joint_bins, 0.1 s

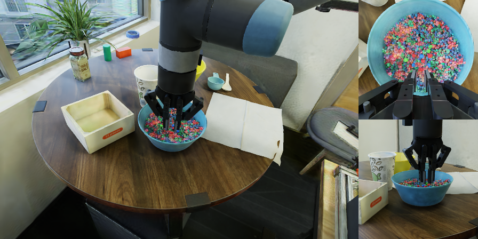R joints -174 -62 98 -126 -90 72, 601 197 80, 0 0 -100, -92 -40 0, 15. Camera 428 516 417, 32 -67 -66, -86 -51 10

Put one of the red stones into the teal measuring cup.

128 128 128 128 128 128 43
